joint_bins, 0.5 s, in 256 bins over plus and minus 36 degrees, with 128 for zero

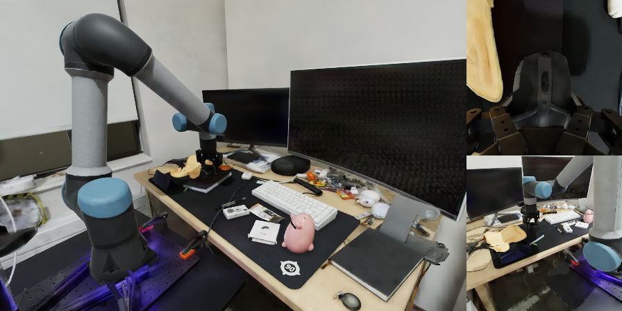R joints -184 -77 118 -130 -90 -9, 499 99 81, -1 0 -100, 9 -100 0, 61. Camera -215 -576 487, 75 57 -33, 59 -81 -4

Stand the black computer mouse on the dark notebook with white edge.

128 128 128 128 128 128 61
